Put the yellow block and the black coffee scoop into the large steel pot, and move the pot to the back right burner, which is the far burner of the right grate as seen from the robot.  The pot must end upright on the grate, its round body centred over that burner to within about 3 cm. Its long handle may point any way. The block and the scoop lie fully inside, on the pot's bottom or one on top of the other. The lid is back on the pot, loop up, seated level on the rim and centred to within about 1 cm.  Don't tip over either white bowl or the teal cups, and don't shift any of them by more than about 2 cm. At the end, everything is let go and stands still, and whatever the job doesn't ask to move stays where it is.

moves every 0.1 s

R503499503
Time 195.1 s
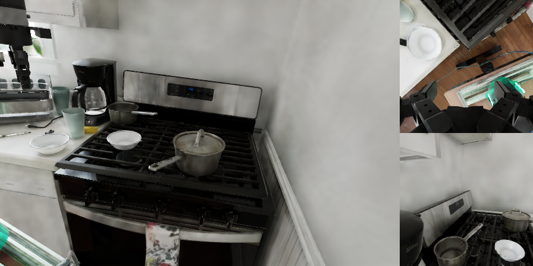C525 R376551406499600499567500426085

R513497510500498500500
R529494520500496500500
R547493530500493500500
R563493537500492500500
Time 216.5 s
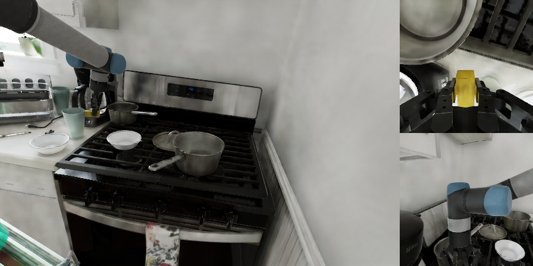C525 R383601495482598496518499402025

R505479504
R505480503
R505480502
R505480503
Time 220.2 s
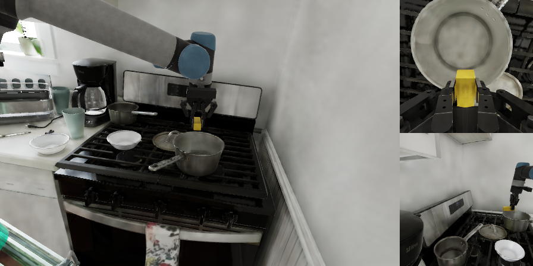C525 R508579432504599515400504498025

R527500462501516500490
R511501483500507500490
R502501496
hold
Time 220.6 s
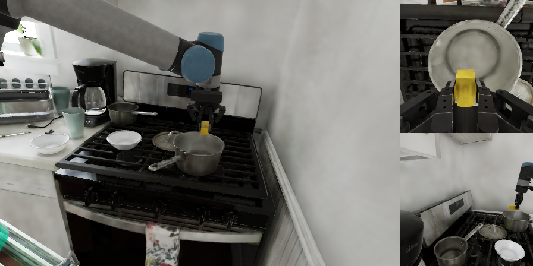C525 R513579425506599515400504508025

hold
hold
R499507500
R499513499
R499515499
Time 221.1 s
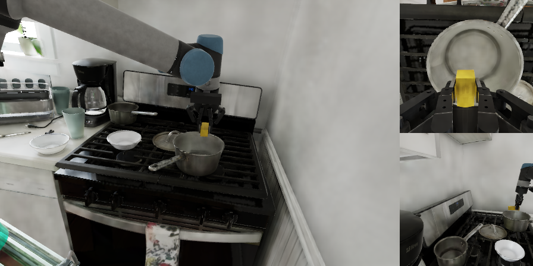C525 R512581425506599515400505508025

R499516499
R499517499
R499520499
R500518500
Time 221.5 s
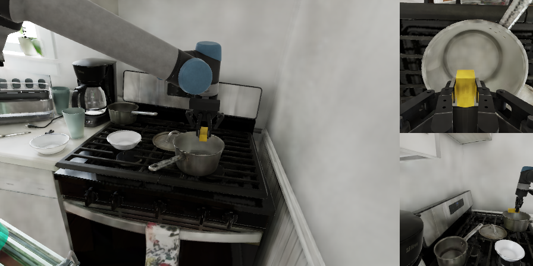C525 R512586425506599515400505508025

R500518500
R500519500
R500521499
R500518500
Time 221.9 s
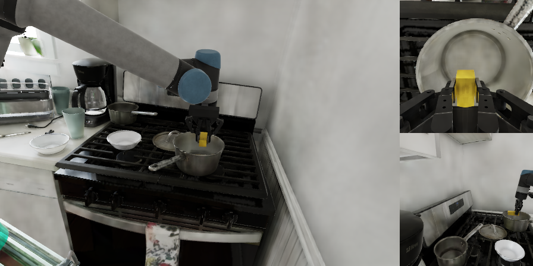C525 R512591425506599515400505508025

R499518500
R499519500
R499521500
R499518500
